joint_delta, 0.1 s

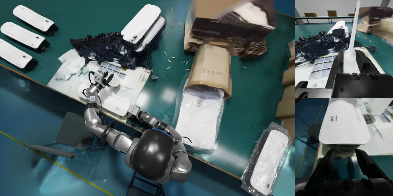R joints -59 9 65 19 31 35 11, 172 224 43, 1 82 -57, 100 -2 -1, 48. L joints -9 83 -11 41 -85 -10 -40, 318 417 164, 97 -13 -20, -13 -99 2, 26. Camera 72 48 917, 25 12 -96, 42 -91 0

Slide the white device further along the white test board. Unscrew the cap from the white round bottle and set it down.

R510460500452509510502501 L506507503500499498464474
